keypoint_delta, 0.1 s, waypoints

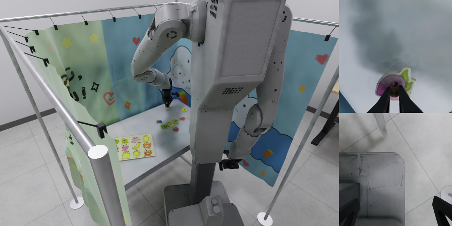R 417 1178 1011, -5 92 38, 99 0 12, 89. L -19 917 1450, 0 100 1, 36 1 -93, 11. Base. Head 17 69. Camera 968, 0 56 83, 100 0 0

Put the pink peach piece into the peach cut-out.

R500500500499501498499501498 L499499502496499509504500488 B500500500 E500501
